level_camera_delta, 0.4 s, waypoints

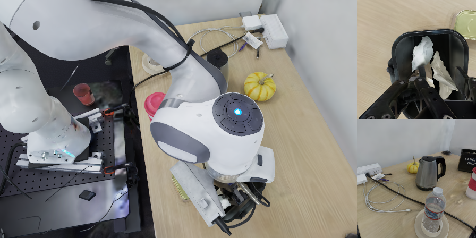R 111 612 115, 8 99 -10, -54 13 83, 45. Camera 822, 0 89 46, 100 0 0

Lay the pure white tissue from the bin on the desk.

R513503485497499499501
